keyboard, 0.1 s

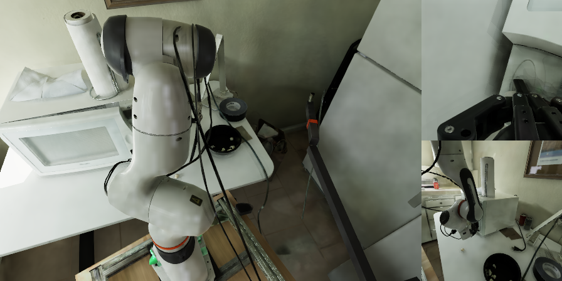R -292 814 681, -51 65 56, -44 -76 48, 0. Camera 862, 0 74 67, 100 0 0

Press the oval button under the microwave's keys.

> x1
